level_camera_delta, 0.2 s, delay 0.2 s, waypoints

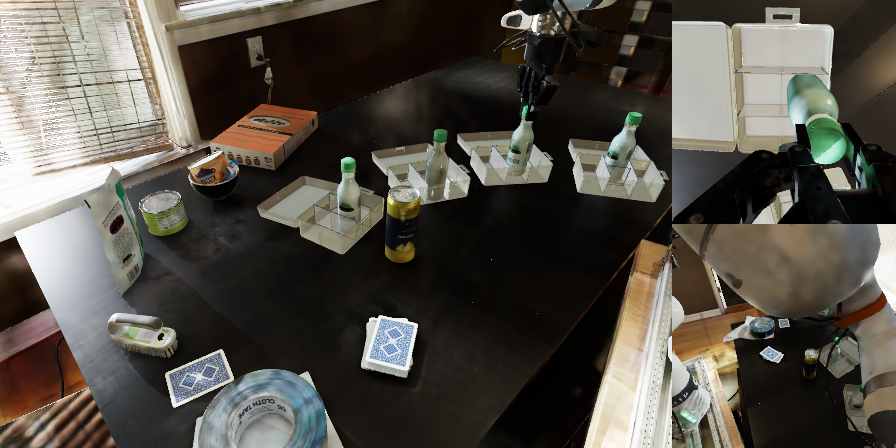R 411 374 887, 0 100 0, 7 0 -100, 28. Camera 546, -2 60 80, 100 3 0

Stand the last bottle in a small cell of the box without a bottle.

R501512500500500500472
